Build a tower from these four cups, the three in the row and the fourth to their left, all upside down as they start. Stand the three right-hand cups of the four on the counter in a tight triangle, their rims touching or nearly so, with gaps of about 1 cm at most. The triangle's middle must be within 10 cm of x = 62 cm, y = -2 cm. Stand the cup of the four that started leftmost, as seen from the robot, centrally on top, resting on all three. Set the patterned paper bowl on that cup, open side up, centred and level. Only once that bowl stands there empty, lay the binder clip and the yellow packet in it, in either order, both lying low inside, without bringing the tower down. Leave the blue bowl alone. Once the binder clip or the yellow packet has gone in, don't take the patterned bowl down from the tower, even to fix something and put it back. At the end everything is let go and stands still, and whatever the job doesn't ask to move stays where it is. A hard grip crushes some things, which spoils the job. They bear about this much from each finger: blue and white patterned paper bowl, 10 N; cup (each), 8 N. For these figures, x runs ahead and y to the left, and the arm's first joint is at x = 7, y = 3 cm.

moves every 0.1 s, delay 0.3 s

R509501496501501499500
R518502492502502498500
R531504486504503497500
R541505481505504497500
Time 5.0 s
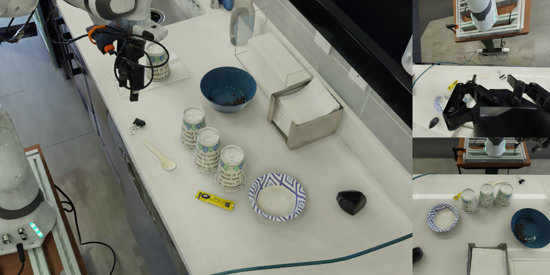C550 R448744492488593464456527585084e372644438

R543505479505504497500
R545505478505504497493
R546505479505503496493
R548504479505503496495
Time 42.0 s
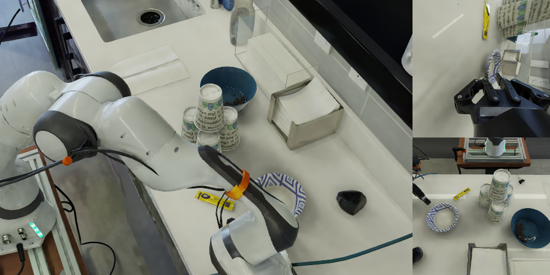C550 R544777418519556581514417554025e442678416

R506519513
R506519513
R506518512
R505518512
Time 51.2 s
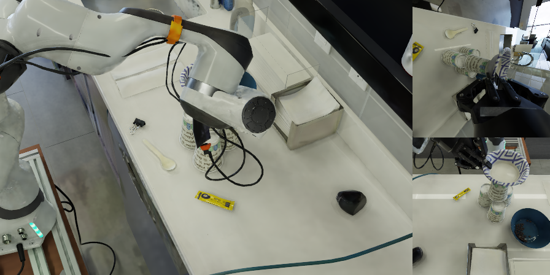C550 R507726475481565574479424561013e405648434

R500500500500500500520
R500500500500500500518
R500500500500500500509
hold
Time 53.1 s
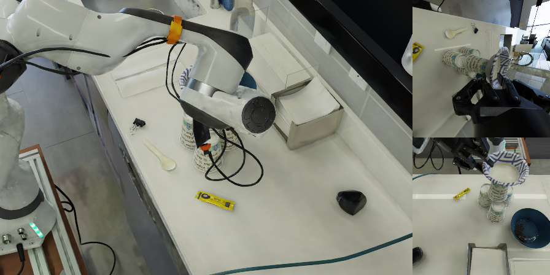C550 R508725474481565574479424561034e405648434

R479477472494494495520
R464487483492492493517
R453494493491491491508
R446501500491491491500
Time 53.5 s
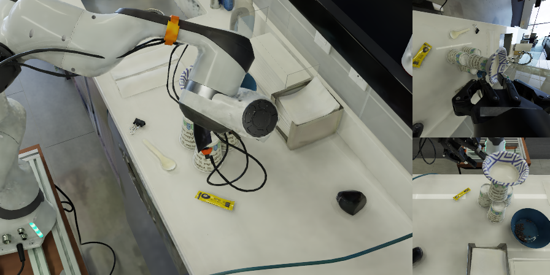C550 R508720466483567572476426563045e402648433

R446509507490492490500
R447514512490492490500
R449517515490492490500
R452521518490491490500
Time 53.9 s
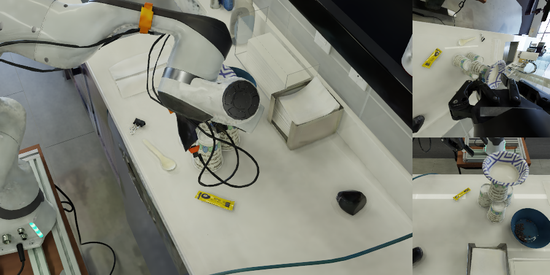C550 R496718464482575564465434567054e391645433

R456524519490491489500
R459526520491491489500
R463528522491491490500
R466529523490491490500
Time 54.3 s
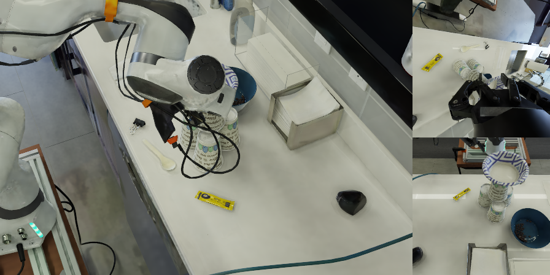C550 R482724469484582555453445569054e376644434

R468529524490491491500
R471530525490490491500
R473530525490490491500
R475530525490490492500
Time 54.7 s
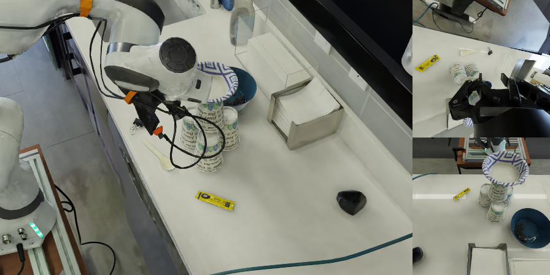C550 R472733477487589545442457569054e365645435

R477530526490490492500
R478530527490490493500
R480530527490491493500
R481530527489491494500
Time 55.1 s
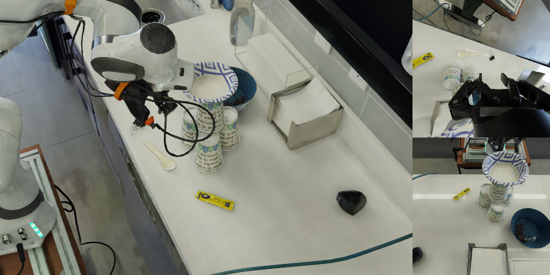C550 R465743485490594534431469565054e359646436

R481530528489492494500
R482531529489492495500
R484533530489492496500
R486533529490492497500
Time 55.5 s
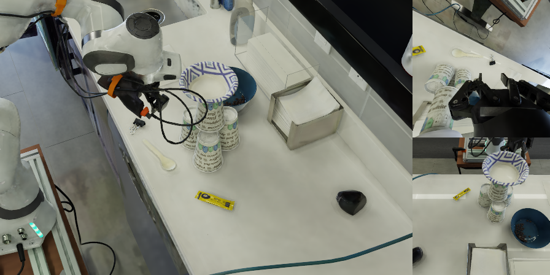C550 R458753493494597522421482559054e358647437

R489531527491493498500
R492526524493494499500
R495523520494496499500
R497520517496497500500
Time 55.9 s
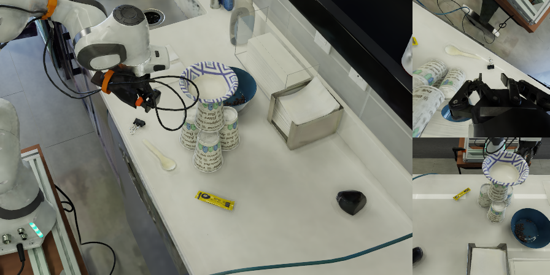C550 R453762501498599510415493552054e360646440

R498517515496498500500
R499514513497499500500
R499512512498499500500
R500510512498500500500
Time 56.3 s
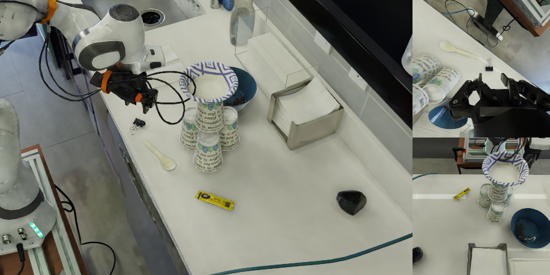C550 R451769504499600504412497547054e364646442

R500509511498500500500
R500509511498500501500
R500508511
R501506510
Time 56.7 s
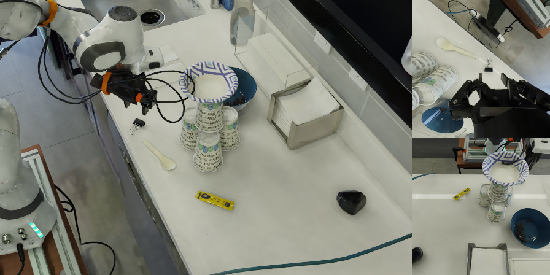C550 R450772506500600501410500544054e367645443

R502503509
R503501508
R503500508
R504499508
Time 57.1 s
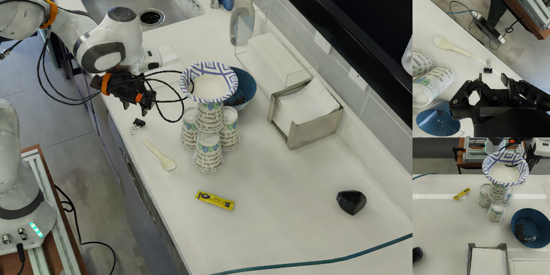C550 R449774506500600500410500543054e369645444

R504499508
R503499508
R502500506
R501500504
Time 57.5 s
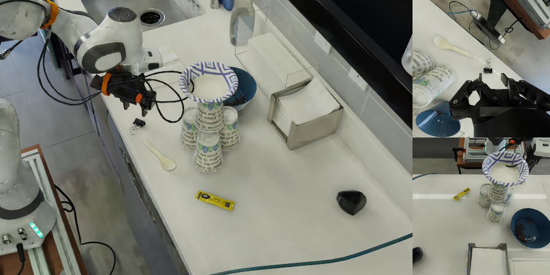C550 R449774507500600500410500544054e370645444

hold
hold
hold
R499499498
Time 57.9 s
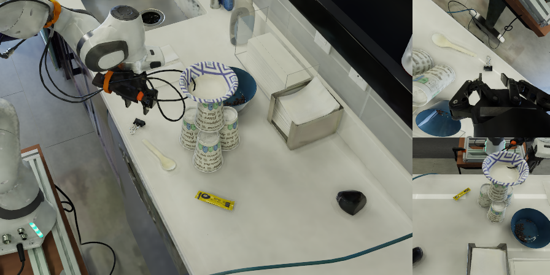C550 R450774509499600501411499545054e372645445

R499499498
R499499498
R499499498
R499499498
R499499498
R499499498
R499509497499499499500
R500519496
R500529496
R501538498
R501538500
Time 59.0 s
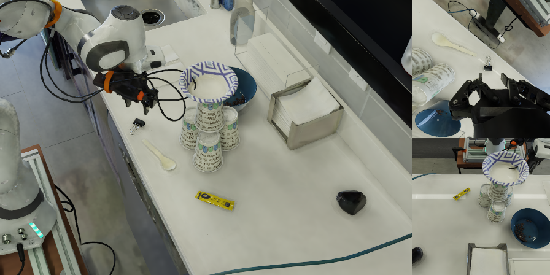C550 R450775508500600499410500544054e374645445

R501534501
R501527503
R501521503
R501514503
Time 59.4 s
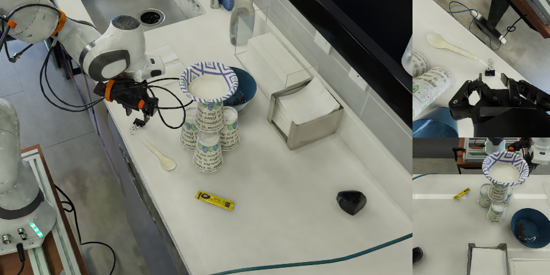C550 R450784507500600499410500544054e379645447

R501510503
R501506503
R501505503
R501504502501500499460
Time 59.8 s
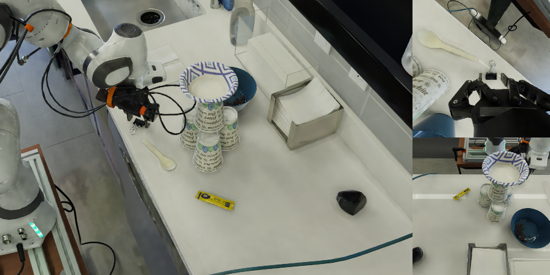C550 R450788507499600499410500544054e384645448

R501505502501500499460
R501504501501500499460
R500504500501500500460
R499503500501500500467
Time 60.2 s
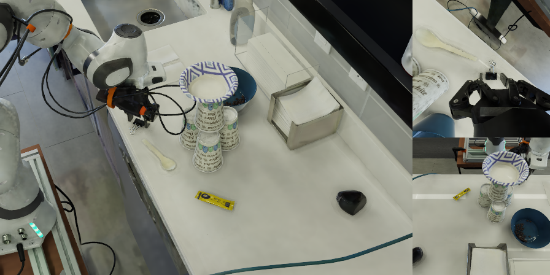C550 R450788507499600499410500544042e385645448

R498503499500500500468
R498503499500500501468
R498503499500500501468
R498503499
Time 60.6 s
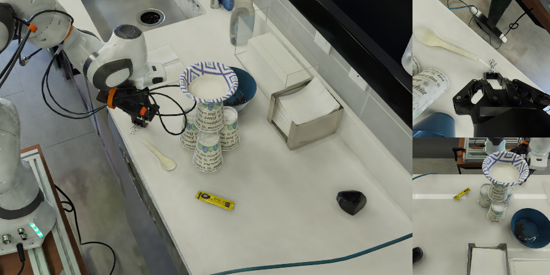C550 R451788508500600500410500544032e385645449

R498503499
R498503499
R498503499
R498503499
R498503499
R498503499
R498503499
R497496499500501501490
R497490499500503501490
R496483499500509501490
R495476500500515501490
R495469500500520500490
R495463501499523500490
R494460502499523499490
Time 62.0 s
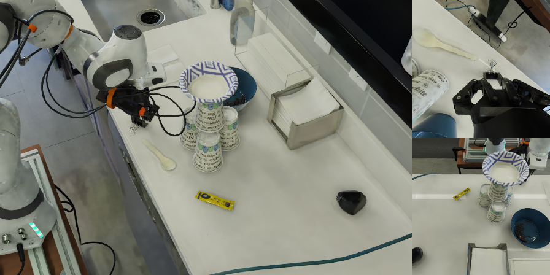C550 R450788508499600500413499550032e384645448

R494460503499523499490
R494464504500518500490
R494468504500515500490
R495475505501509500490
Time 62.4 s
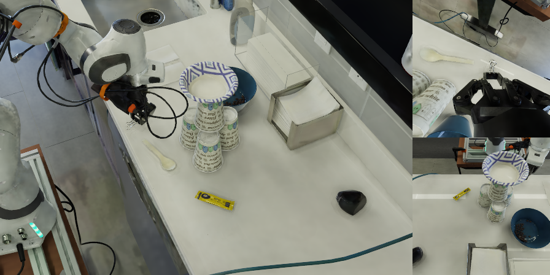C550 R450782507500600500427500568032e378645447

R495480505501505501490
R495483505
R495485505
R495485505
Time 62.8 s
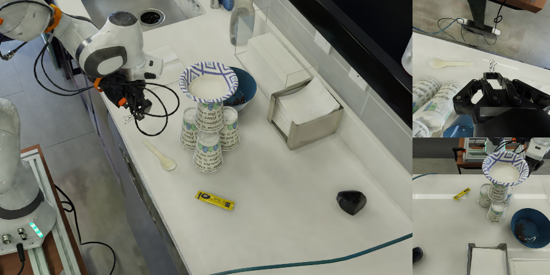C550 R450778507501600499435501576032e373645446

R496485505
R497486505
R498490504
R499495501
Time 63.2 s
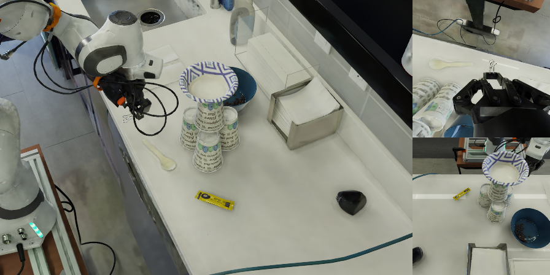C550 R449776507500600500436500577032e371645446

hold
hold
R500502499
R500503500
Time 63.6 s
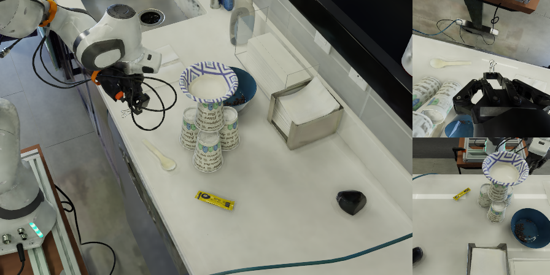C550 R448773508500600500436500577032e369645445

R500503500
R500503500
R500503500
R500503500
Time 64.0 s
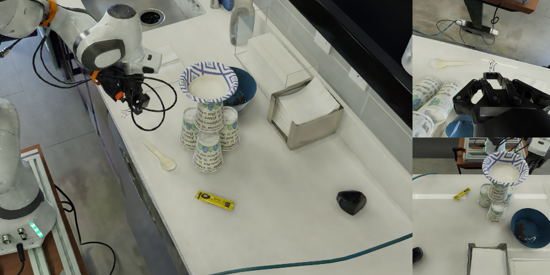C550 R449773508500600500436500577032e369645445

R500502500
hold
hold
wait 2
R502491500
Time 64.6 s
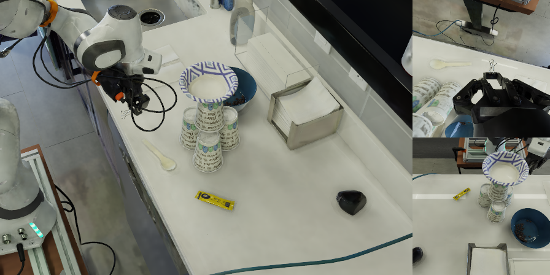C550 R448774508499600500436499577032e369645445

R504481500
R509462498500500498490
R513444496
R518431494
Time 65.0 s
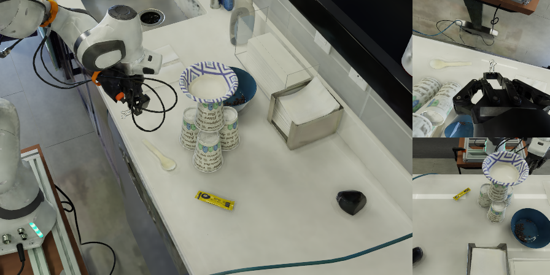C550 R449773508499600500436499577032e368645445

R520424491500500497490
R523423489
R525425487
R528428485498500497490
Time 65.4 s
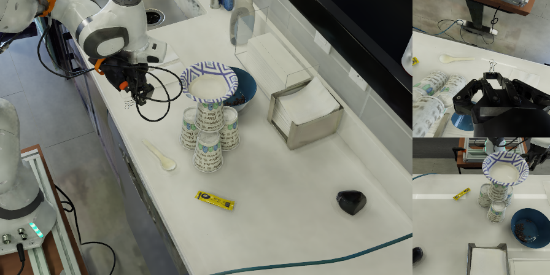C550 R454758508500600502436498577032e364646442

R532431484498500498490
R538435482498500498490
R542438481498500498490
R545450481497500499490
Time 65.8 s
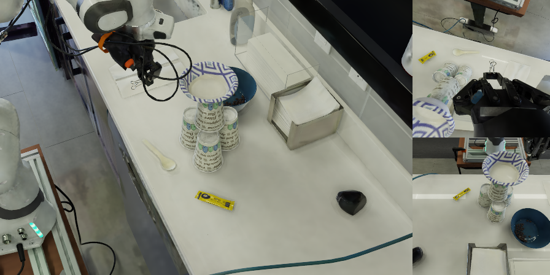C550 R461736505502600504436498577032e360646440

R546462482497500500490
R545472484497500500490
R548482484
R549488483
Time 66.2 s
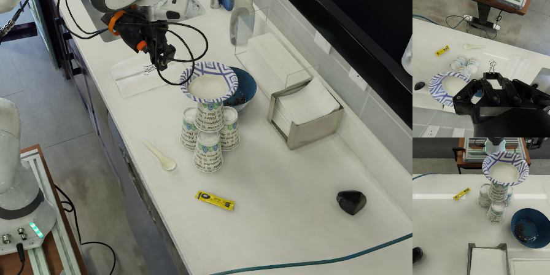C550 R472720500505600505436500577032e363646440

R550491483
R550497483
R550502483498500500490
R549505484
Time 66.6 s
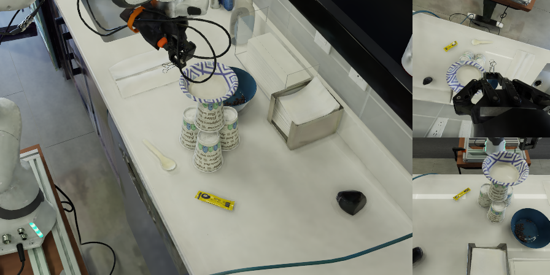C550 R485716495506600505436500577032e372645441

R544510486
R539513489
R529512493
R520513497
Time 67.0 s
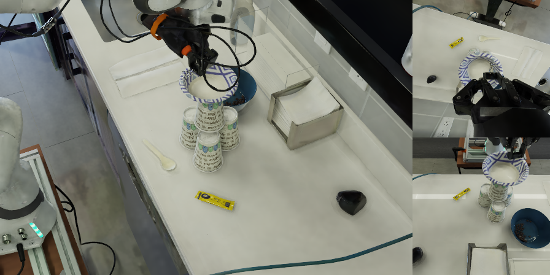C550 R498718490504600504436499577032e382644442

R513512499
R510510499498500497490
R507507498498500497490
R505507498498500497490
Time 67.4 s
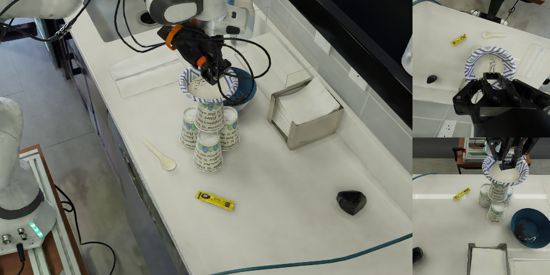C550 R503724489504600505436499577032e388645442

R504508498498500498490
R503509498498500498490
R504510498498500498490
R504510498498500497490
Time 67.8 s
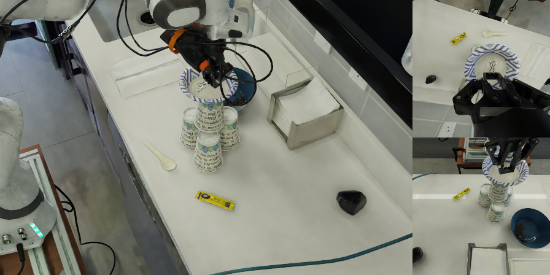C550 R504726489504600505436499577032e390645442

R503509498498500497490
R503506498498500497490
R503503498498500498490
R503501498498500498490
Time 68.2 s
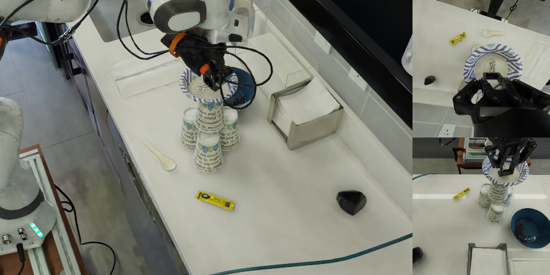C550 R504729489504600505436499577032e390645442

R503500499498500498490
R503500499498500498514
R503500499498500498512
R503500499498500498512
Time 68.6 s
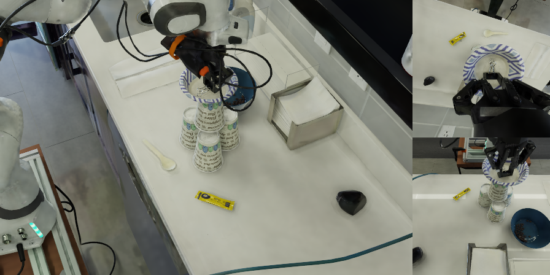C550 R504730489504600505436499577032e390645442

R502500500499500498507
hold
hold
hold
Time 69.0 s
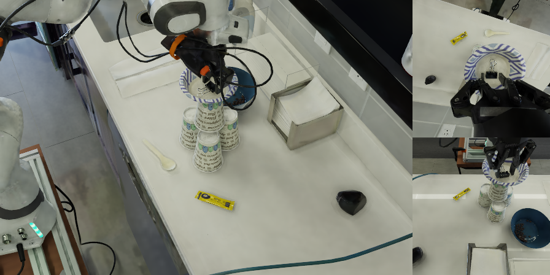C550 R505729489505600504435501576044e390645442

R499500498
hold
hold
hold
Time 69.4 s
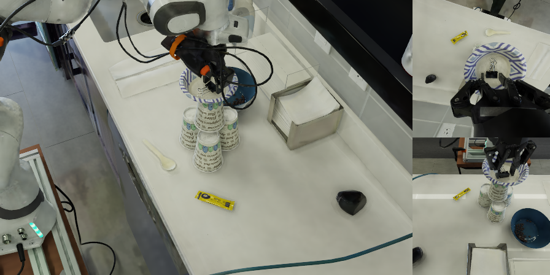C550 R505730489506600504435501576044e390645443

hold
hold
hold
hold
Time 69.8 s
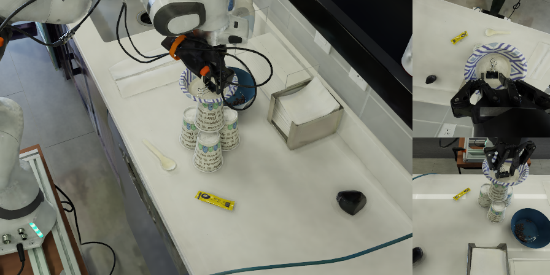C550 R505730488506600503436501577044e390645443

hold
hold
hold
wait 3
R501489500
